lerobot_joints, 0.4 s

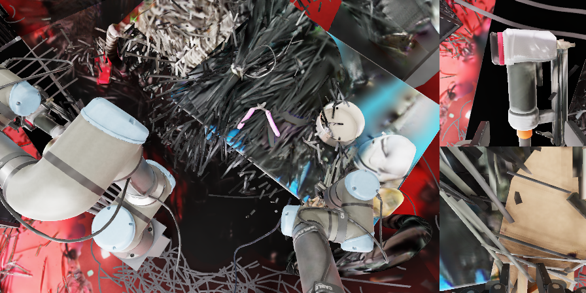R joints -63 -96 -132 -42 91 43, 419 -204 531, 0 0 -100, -29 -96 0, 30. L joints -1 -90 -118 -63 91 2, 138 711 640, 0 0 -100, 100 -5 0, 76. Camera 78 -17 1697, 26 17 -95, 54 -84 0
{"right_j1.pos": -63.3, "right_j2.pos": -96.1, "right_j3.pos": -132.5, "right_j4.pos": -41.6, "right_j5.pos": 91.4, "right_j6.pos": 43.3, "right_grip.pos": 34, "left_j1.pos": -1.0, "left_j2.pos": -90.4, "left_j3.pos": -118.0, "left_j4.pos": -63.0, "left_j5.pos": 91.1, "left_j6.pos": 1.7, "left_grip.pos": 86}

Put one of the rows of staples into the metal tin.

{"right_j1.pos": -63.3, "right_j2.pos": -98.5, "right_j3.pos": -133.3, "right_j4.pos": -38.5, "right_j5.pos": 91.4, "right_j6.pos": 43.3, "right_grip.pos": 31, "left_j1.pos": -1.0, "left_j2.pos": -90.4, "left_j3.pos": -118.0, "left_j4.pos": -63.0, "left_j5.pos": 91.1, "left_j6.pos": 1.7, "left_grip.pos": 86}
